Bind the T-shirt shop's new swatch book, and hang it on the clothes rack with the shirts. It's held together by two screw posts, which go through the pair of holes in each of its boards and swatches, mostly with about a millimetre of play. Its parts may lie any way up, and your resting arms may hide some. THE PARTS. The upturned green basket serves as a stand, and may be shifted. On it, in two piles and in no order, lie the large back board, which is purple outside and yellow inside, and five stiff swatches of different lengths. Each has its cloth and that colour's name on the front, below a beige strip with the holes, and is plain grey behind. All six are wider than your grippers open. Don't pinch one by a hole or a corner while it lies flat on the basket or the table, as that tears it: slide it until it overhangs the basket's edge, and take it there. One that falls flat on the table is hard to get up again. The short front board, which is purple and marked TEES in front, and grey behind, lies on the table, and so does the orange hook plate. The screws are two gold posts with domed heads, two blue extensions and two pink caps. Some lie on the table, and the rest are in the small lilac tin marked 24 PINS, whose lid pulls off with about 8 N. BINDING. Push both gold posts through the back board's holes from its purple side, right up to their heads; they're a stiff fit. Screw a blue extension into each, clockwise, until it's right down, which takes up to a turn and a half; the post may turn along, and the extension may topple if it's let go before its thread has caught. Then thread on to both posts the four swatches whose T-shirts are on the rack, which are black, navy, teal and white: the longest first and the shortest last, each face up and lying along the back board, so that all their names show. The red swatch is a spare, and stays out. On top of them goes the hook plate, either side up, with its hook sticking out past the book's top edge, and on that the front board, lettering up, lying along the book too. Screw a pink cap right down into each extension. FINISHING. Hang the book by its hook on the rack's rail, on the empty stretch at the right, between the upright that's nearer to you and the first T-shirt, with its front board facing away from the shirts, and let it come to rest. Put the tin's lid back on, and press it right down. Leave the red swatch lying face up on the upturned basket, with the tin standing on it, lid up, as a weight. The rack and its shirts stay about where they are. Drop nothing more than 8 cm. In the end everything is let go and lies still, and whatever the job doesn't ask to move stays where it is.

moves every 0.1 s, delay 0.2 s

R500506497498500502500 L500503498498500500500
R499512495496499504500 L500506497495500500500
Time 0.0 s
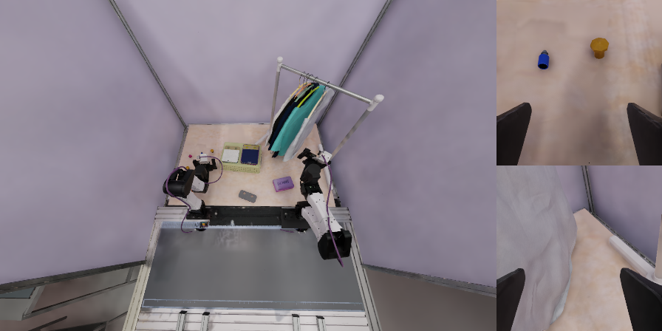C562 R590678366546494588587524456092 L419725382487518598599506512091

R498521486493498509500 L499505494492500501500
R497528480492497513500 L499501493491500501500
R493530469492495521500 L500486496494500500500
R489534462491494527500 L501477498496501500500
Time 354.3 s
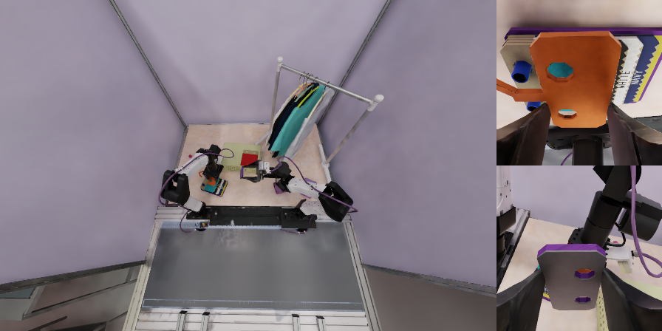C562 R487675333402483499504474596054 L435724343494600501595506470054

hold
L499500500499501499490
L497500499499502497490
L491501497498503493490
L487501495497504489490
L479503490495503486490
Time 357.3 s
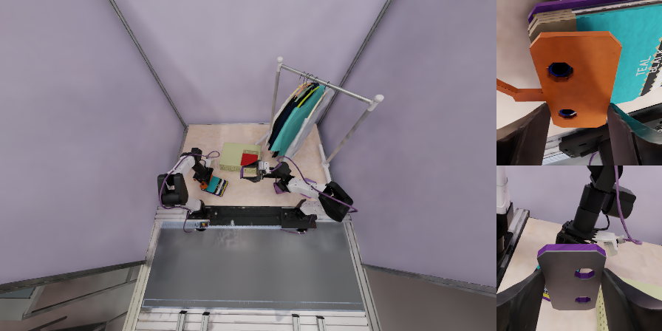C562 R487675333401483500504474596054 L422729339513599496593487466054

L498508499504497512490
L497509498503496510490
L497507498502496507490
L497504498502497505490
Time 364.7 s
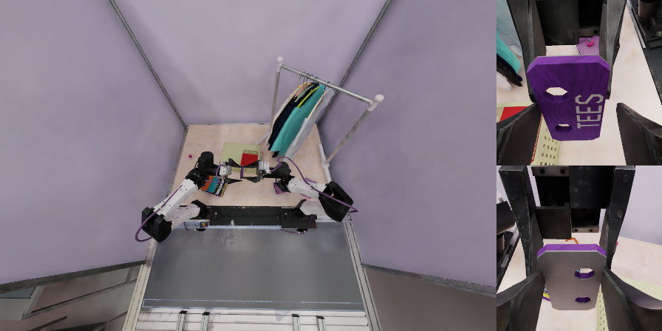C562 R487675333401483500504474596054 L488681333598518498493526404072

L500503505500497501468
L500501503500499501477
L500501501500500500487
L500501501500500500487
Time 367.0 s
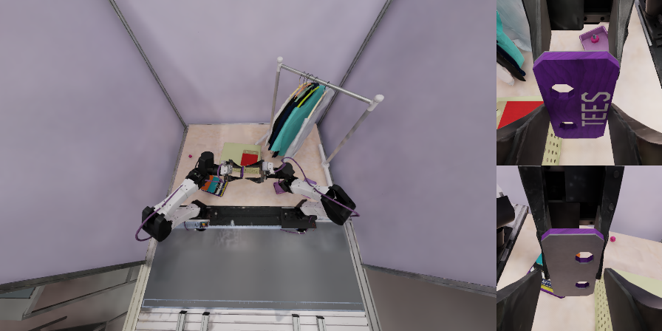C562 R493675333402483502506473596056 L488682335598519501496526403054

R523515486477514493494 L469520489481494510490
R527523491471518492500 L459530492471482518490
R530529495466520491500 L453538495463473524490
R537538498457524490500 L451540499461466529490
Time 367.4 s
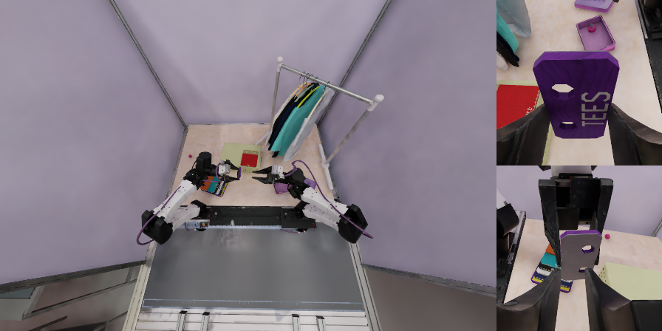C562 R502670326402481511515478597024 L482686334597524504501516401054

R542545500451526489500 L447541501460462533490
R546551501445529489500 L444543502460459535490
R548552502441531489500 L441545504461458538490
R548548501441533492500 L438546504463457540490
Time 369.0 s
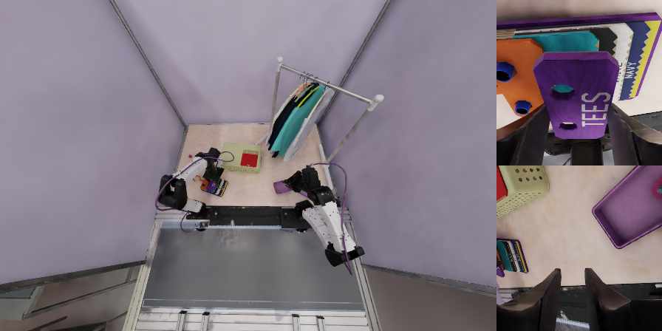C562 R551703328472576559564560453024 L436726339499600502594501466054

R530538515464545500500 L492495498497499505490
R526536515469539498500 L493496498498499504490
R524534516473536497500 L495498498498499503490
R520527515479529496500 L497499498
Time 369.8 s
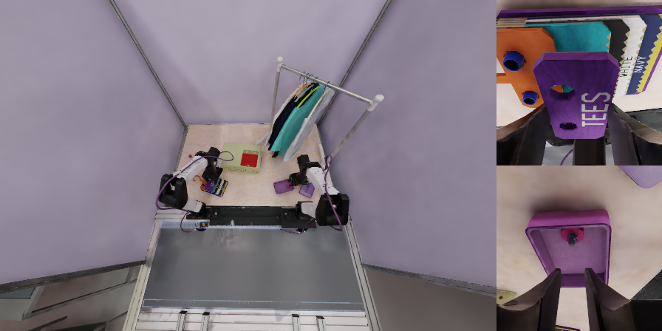C562 R563728335498600505510505401024 L434724338494600500594505467054

R507499500497507498500
R506498498497505498500
R505498498497504498500
R505498498497504498500
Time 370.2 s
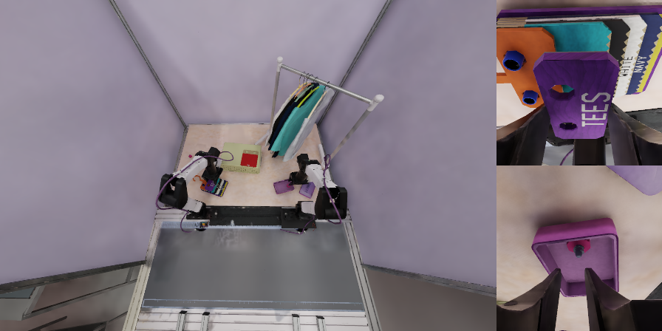C562 R565730337499600502504502400024 L434724338494600500594505467054

R505498497497504498500
R504499496497503499500
R503499494497502499500
R502500494497501500500
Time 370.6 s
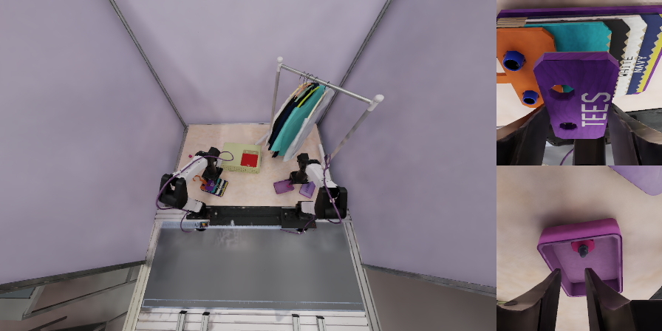C562 R565729338500600503502503400024 L434724338494600500594505467054

R501500495
R500500498
hold
hold
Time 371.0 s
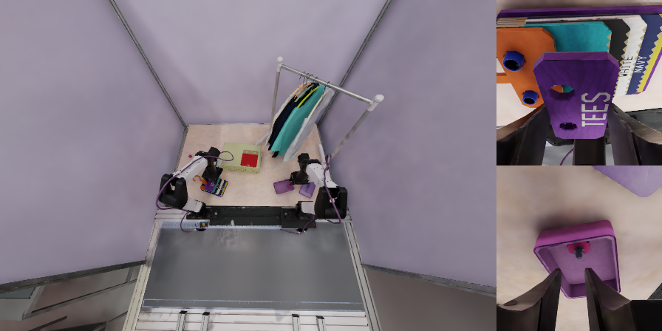C562 R566729337500600501500501400024 L434724338494600500594505467054

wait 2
R499503503502502500500 L499500500499501498490
R499507505504505500500 L497500501499502496490
R499514503503507500500 L491501504498503491490
R499521498502507500500 L486502505497504487490
R499523493499505500500 L480503507496504484490
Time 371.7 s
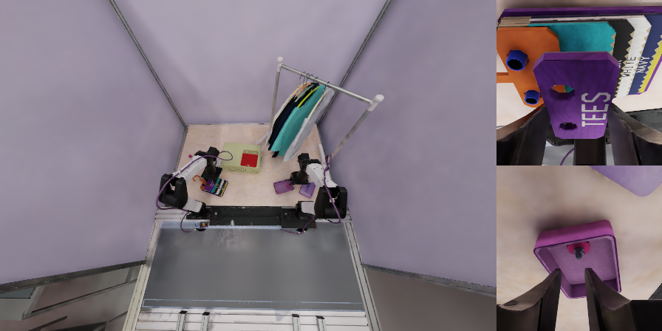C562 R566729337500600501498501400024 L433724339495600499595504469054

R499521492498503500500 L479504508496504483490
R499515496 L488503507497505486490
R499512497 L492503506499506488490
R499509497 L494503505499506489490
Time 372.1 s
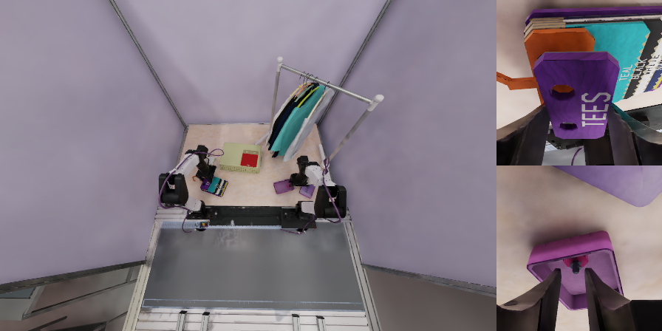C562 R566734336500600500493500400024 L425725341508600495596491474054

R499508496 L497505505500505491490
R499507495 L498507504501504494490
R499507495 L504507501501504496490
R499506495 L505507499501504496490
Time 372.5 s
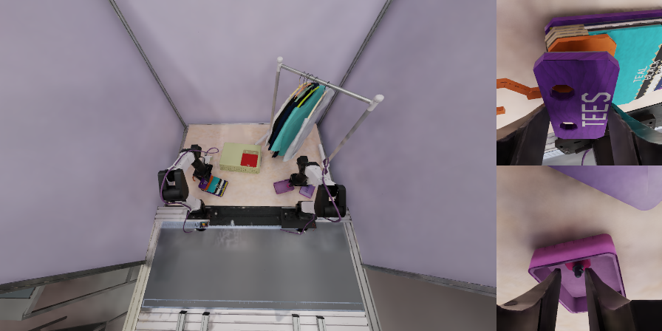C562 R566735336500600500493500400024 L421727343516599494595483473054

R499503498 L505507497500503497490
L505506495499503497490
L505506494498503497490
L505506493498503497490
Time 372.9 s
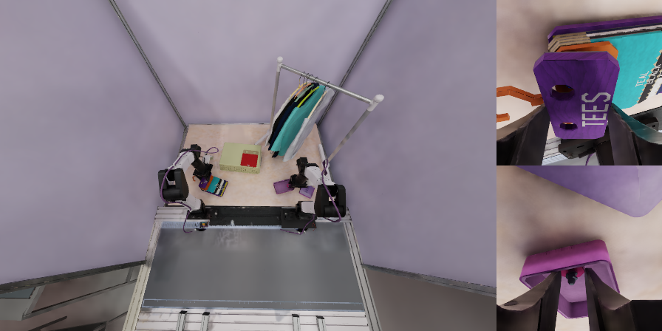C562 R566736335500600499492499400024 L421727344516599496594483471054

L506506493498503497490
L507506493498502497490
L507506493498502498490
L506505494
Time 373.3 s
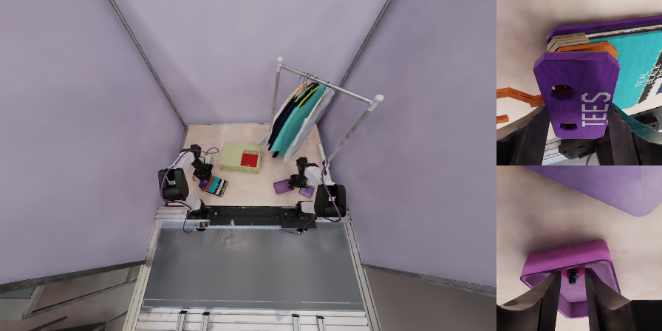C562 R566736335500600500492500400024 L422728344517598495594482471054

L504505497501500503490
L503505498502500506490
L502506498503500510490
L500506500505499513490
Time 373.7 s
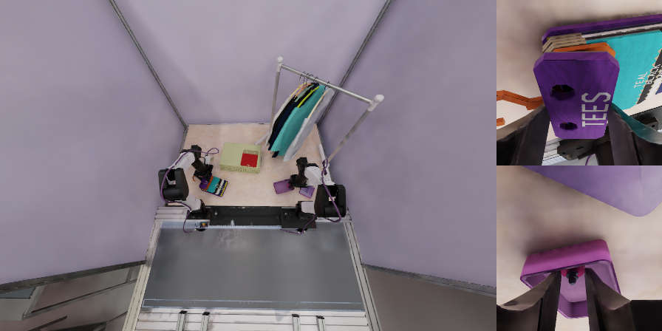C562 R566736335500600500492500400024 L422729343517598494594482470054

L499505503507499515490
L498503503508498515490
L498504502507499513490
L498504501506498511490
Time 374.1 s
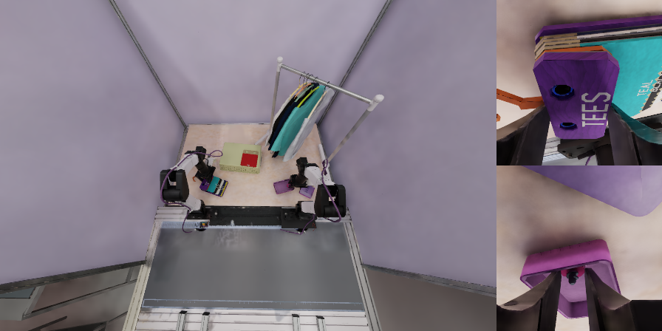C562 R566736335500600500492500400024 L423730342507600495594492468054

L498503501504498508490
L498502500503498505490
L498501501503498503490
L499501500503499502490
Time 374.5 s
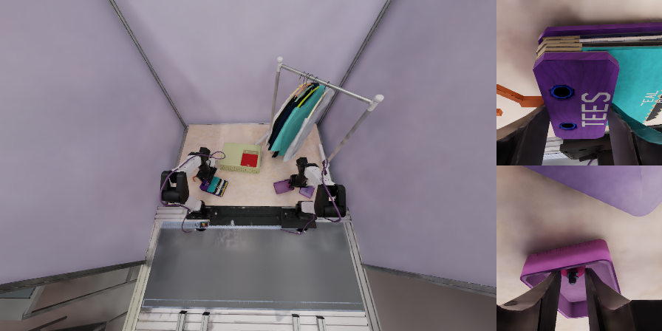C562 R566736335500600500492500400024 L423731342498600498595501468054

L499501500503499502490
R500500500500500500476 L499501500503499502519
R500500500500500500476 L499501500502499502519
R500500500500500500486 L499501500501499502517
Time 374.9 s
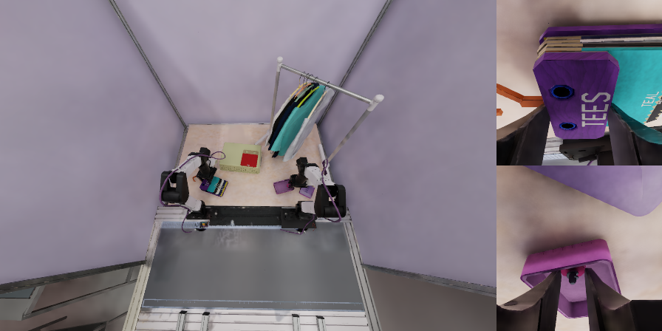C562 R566736335500600500492500400019 L423731342497600499595502468054

R500500500500500500490
R500500500500500500490
R500500500500500500490
hold
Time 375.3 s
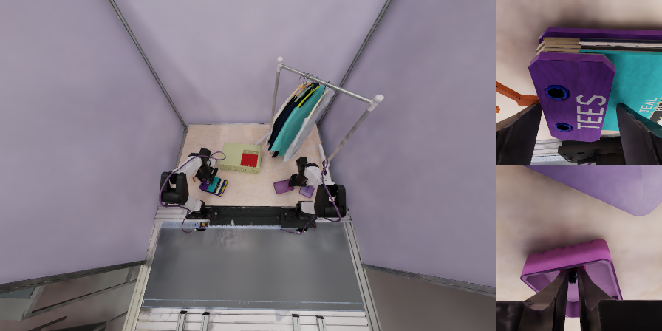C562 R566736335500600500492500400010 L423732342496600501595504469072

L499494494497501500500
L499488489495501500500
R500495494497500500490 L501476495498501499496
R500490487494500500490 L504465502502501497500
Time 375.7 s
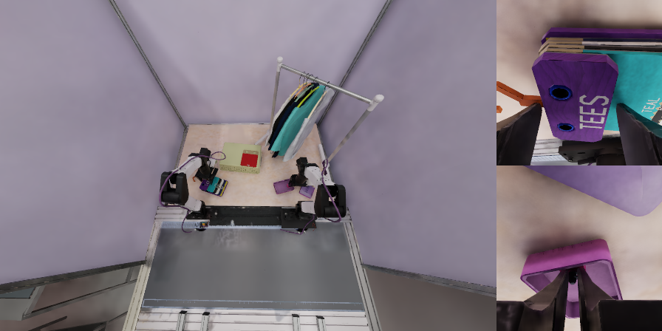C562 R566736335500600500492500400010 L423732342496600501595504470072

R499476493498499500490 L520455509512502487481
R499463502504498500490 L536450510520504477483
R496451512515494501490 L552447512529508467488
R493446513523489501490 L564444516536513460500
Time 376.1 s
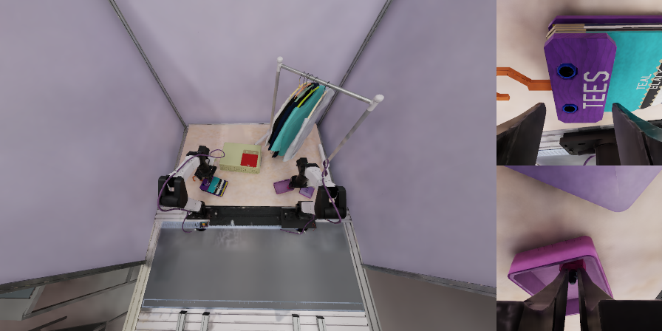C562 R566734333500600497493497400010 L424724343499600507595503470058

R488445509530483501490 L572445513539520455500
R484442508535477501490 L577447509539525453500
R480438513541472500490 L578448504538532454500
R476434516545468499490 L579447501538536455500
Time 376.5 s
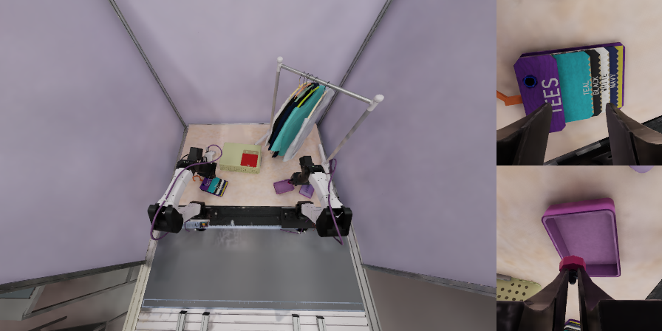C562 R564719336500598522501522403010 L439709345533586540590485459052

R472433518547464497490 L576448498537540458500
R469432519549462495490 L574448495537542461500
R468435519549461493490 L568449495537542466500
R466436517551460491490 L562450494537541469500
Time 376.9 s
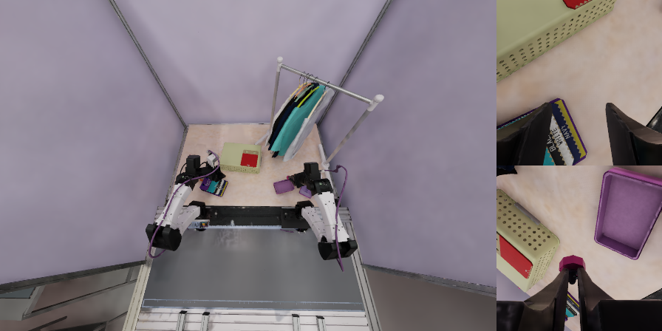C562 R558702337489580559526560424010 L459700344573550547565472429052

R465439515552461488490 L554455494535539474500
R463440512554461486490 L547460493534536478500
R461440510556462484490 L538471492527530484500
R462439508559464483490 L530481491521525488500
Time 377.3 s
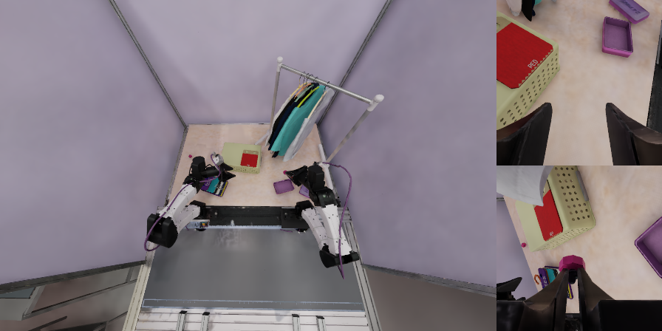C562 R550688339470551580551580468010 L476693343595517526529481406052

R461440505561466482490 L519488492515518492500
R461440503563467483490 L512494493510514495500
R460442501565469483490 L507495494506509496500
R460443499567471483490 L504495495504507498500
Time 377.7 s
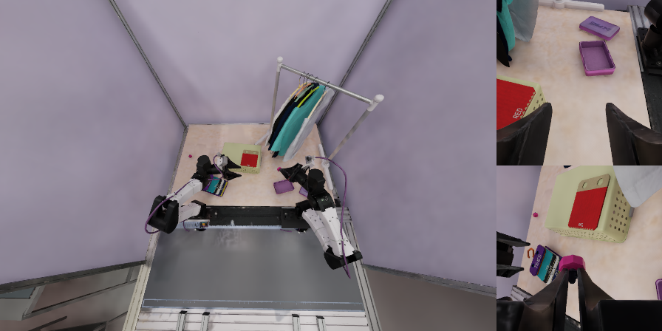C562 R540679340447522582565572523010 L485690342600504507507494400052

R457445496570473483490 L503496496503505498500
R455448495572474484490 L502498496502504499500
R453455495573476486490 L502498497502504499500
R453459494573477488490 L501500497501504500500
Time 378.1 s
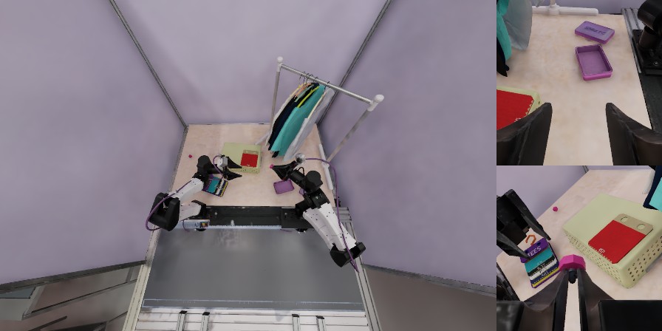C562 R528671340425495566560537571010 L486689341600501503503497400052

R452474493566477488490 L501501498500503500500
R453486493560477488490
R455504492550476487490
R457519492542475486490
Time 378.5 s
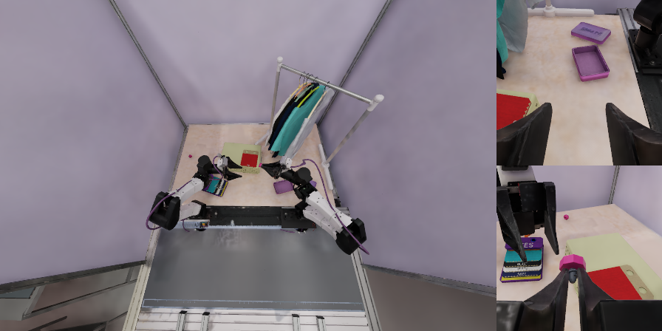C562 R512671341409483539541488590010 L486689340600501500500498400052

R464526493530477487490
R470526495522478489490
R479507497518483495490
R484496499515487499490
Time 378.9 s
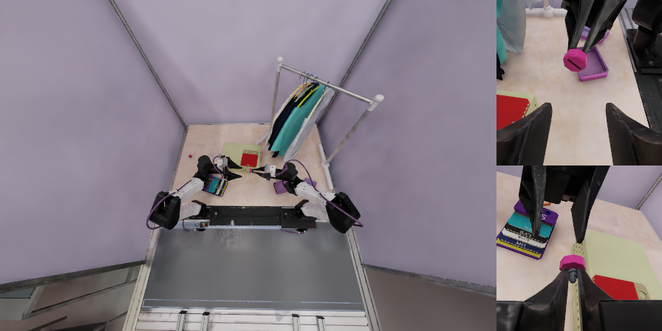C562 R499687340401498514514463592010 L487689340600501500500498400052

R490487498513491502490
R493484498511493503490
R494483499509495503490
R494483500508496503490
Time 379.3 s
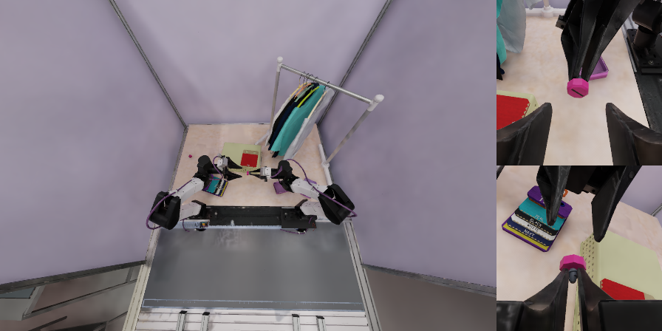C562 R496692339400503504503456590010 L487689340600501500500498400052

R494483501507496504490
R495483501507496504490
R496485502506497504490
R497489501505498503490
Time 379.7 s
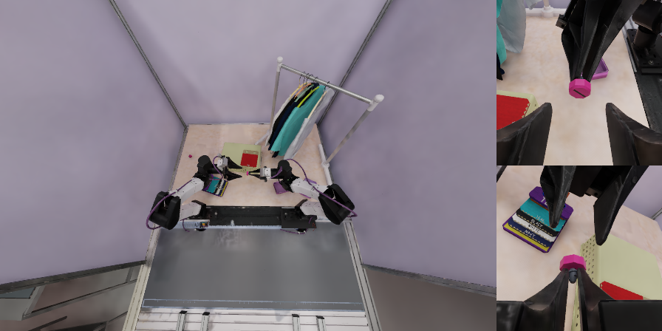C562 R495691339400503502501454589010 L487689340600501500500498400052

R499493501504499502490
R500496501
R500498501
hold
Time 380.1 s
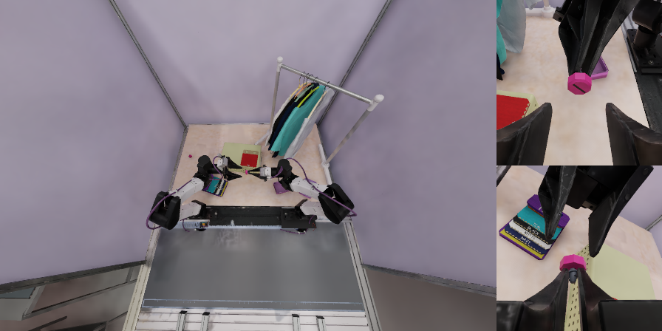C562 R495688339400500500500450587010 L487689340600501500500498400052

hold
hold
hold
R501501501
R500501501
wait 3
L503498501504499499500
L507496502508497497500
L511498500509497497500
L513501500508497497500
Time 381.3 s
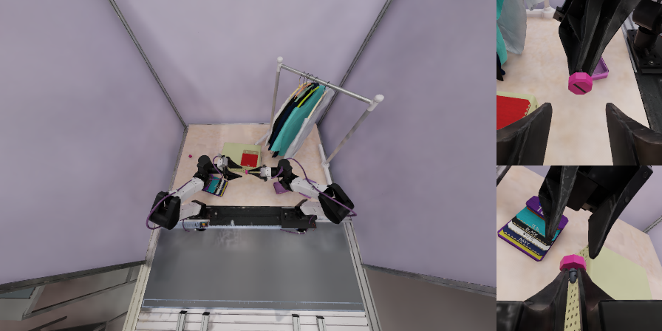C562 R494688339400500499500449586010 L487688340600500499499499400052

L509505501505496499500
L507507502503496499500
L507507502502496500500
L507507501502497500500
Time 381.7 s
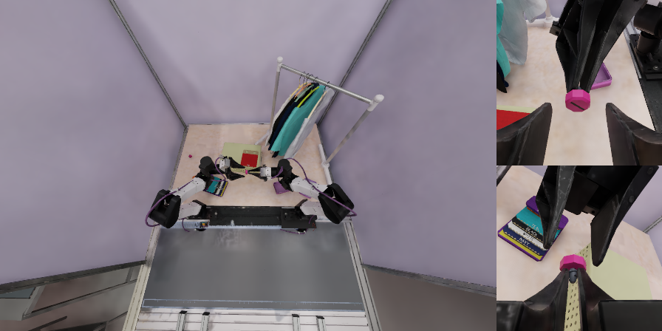C562 R494688339400500499500449586010 L491687340600498499499504400052

L507507501
L507505501
L505504502
L503502502503498500500
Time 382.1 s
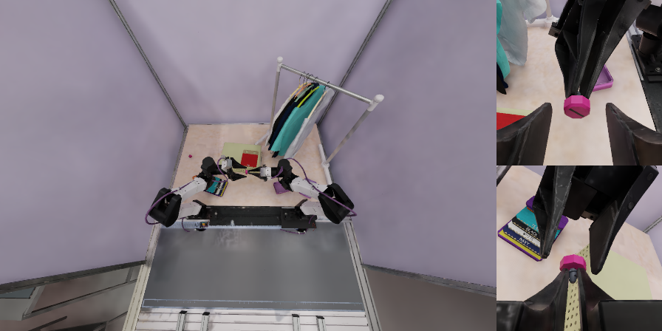C562 R494688339400500499500449586010 L493688339600498500500504400052

L501502503503498500500
L500501502503498499500
L500501502
hold
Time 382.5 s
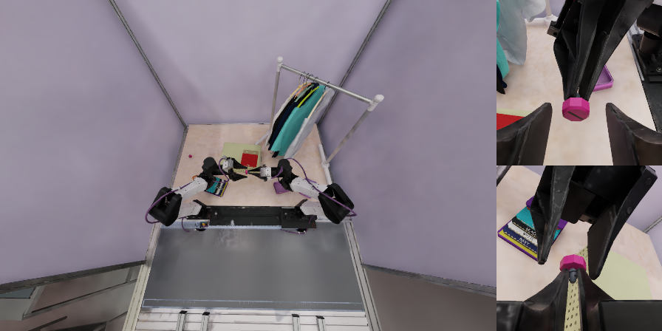C562 R494688339400500499500449586010 L494688339600499500500504400052

hold
L500502500
L500504499
L500505499
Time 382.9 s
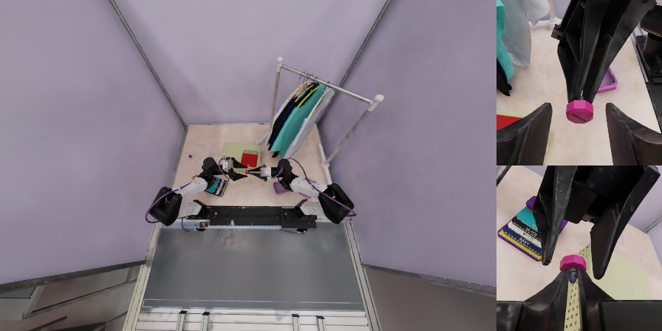C562 R494688339400500499500449586010 L494688340600497502502506400052

L499505498
L499505498
L499502499
hold
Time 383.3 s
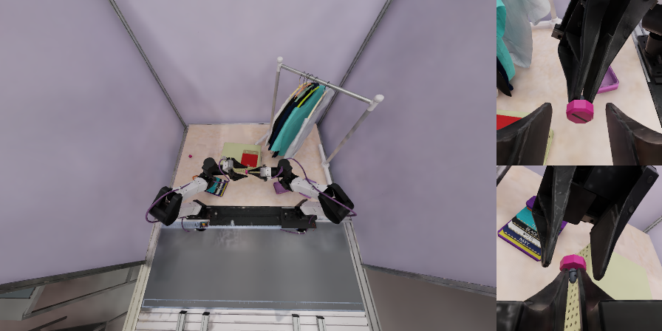C562 R494688339400500499500449586010 L494688340600497502502507400052

hold
hold
L500500500500501501460
L500500500500501501460
L500500500499501500460
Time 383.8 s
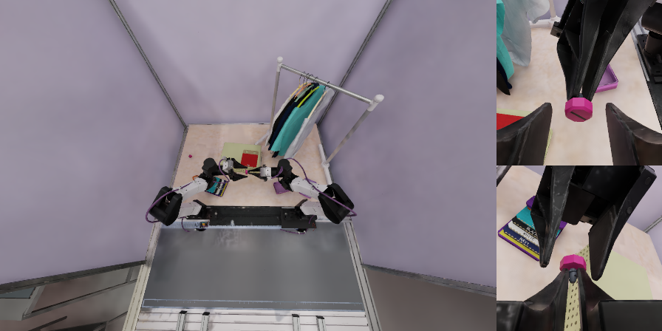C562 R494688339400500499500449586010 L494689340600498502502507400046

L500500500499500500477
L500499500499500500477
L500499499500501500477
hold
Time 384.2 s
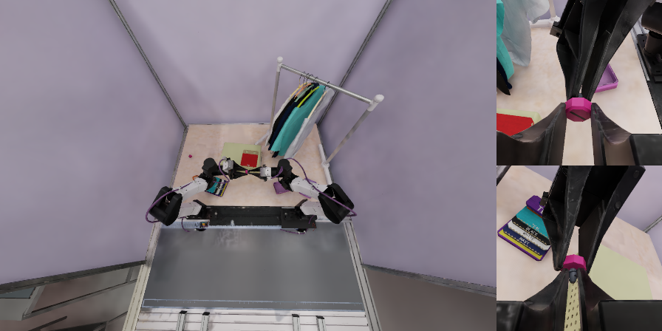C562 R494688339400500499500449586010 L494689340600498502502507400023

hold
R500500500500500500516
R500500500500500500516
R500500500500500500515
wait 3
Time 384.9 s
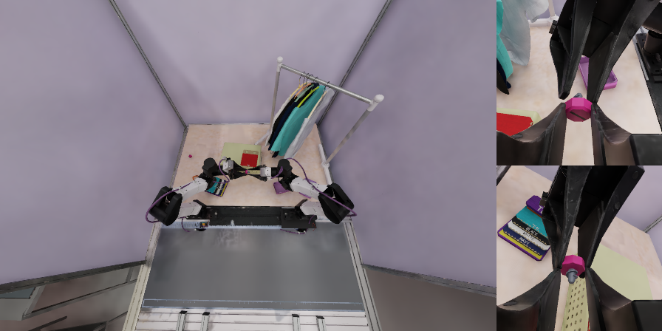C562 R494688339400500499500449586025 L494689340600498502502506400023

L500498501
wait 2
R505501499499499500500 L497499499
R509502498499498499500 L492499498500501500490
R518502499500499499500 L483501500497500501490
R525502499501500499500 L473503501494498502490
R508511496510500498500 L472506499486495503490
R487526492516499495500 L475511494478493504490
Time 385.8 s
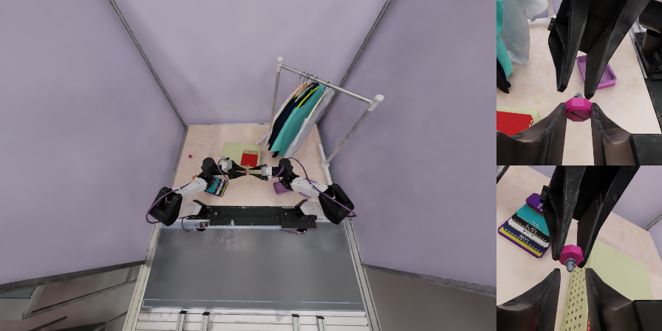C562 R497688340400500500500450586026 L492689340600498501502506400023

R460548486522495489500 L480515491472491505490
R447559486527495486500 L481518492469489505490
R443563488532493483500 L481520494467487505490
R441557492537491483500 L481521497466485505490
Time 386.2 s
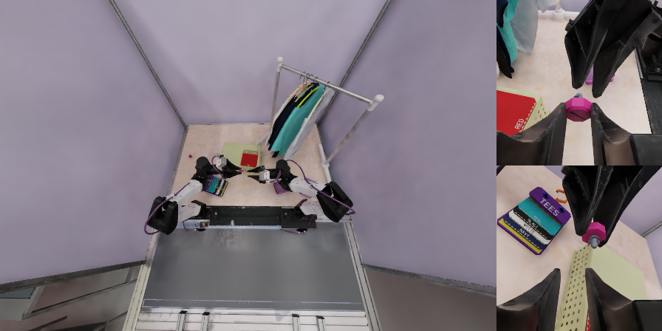C562 R491695336400506495492440579026 L485687340600500508508494400023

R439550496541488485500 L480523498465484505490
R440553494541484483500 L479523498464482504490
R445548493539483486500 L477522498463481504490
R449540494537483488500 L477521497461479504490
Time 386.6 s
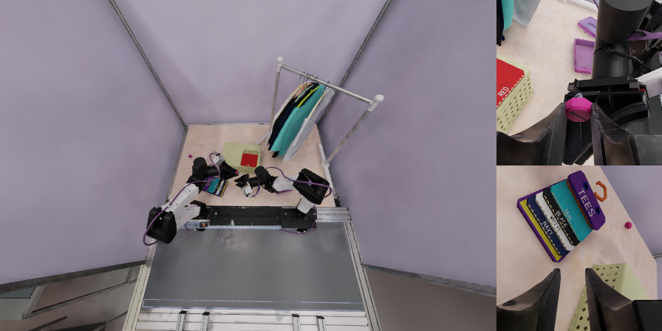C562 R471715331405527486470423556026 L480689339598507518520469407023

R462531496530486492487 L475521497459477503490
R472526497524488494487 L474520496457475503490
R487523498515492496478 L470517497456472502490
R496521498509495497487 L468516496455470501490
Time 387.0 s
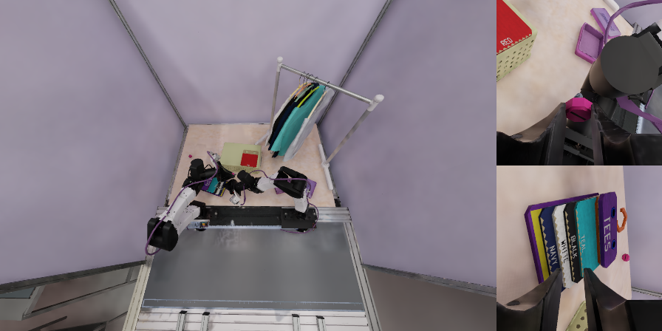C562 R454727328411543482454414522018 L473693338593520532537441428023

R501514498505498499494 L466517496454466500490
R501507498503499500500 L465518494453464500490
R500501497 L465519494453462500490
R500500497 L463519494453461499490
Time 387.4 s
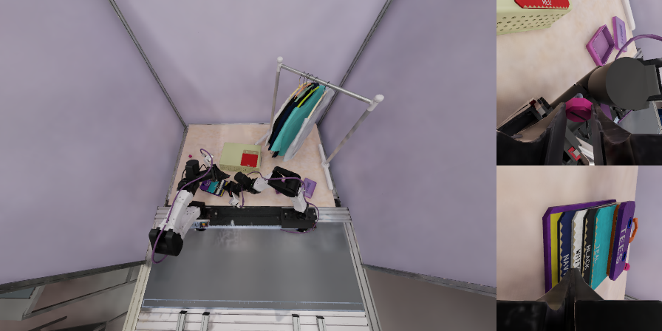C562 R452733329414548482450414513000 L464697338581536547553421470023

R500500497 L462520493454459499490
R500500497 L461521493455457499490
R500501497 L461522492456456500490
R501502497 L460522492456454500490
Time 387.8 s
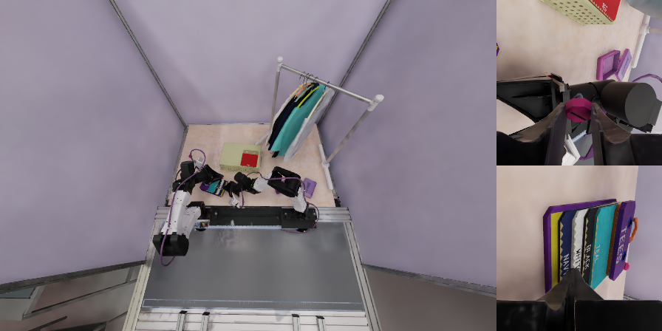C562 R452733329414548482450414512000 L454700338561558554554419525023

R502504497 L458522491457452502490
R503505498 L456523491458450503490
R503505499 L455524490459448505490
R502503500 L453525489460447506490
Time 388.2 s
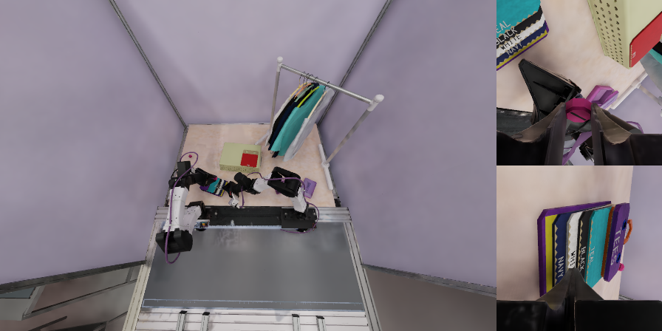C562 R451732328413546482451413510000 L443705337539579548532439573023

L453524490463447508490
L452524490465447510490
L456523491469453512490
L459523491472457513490
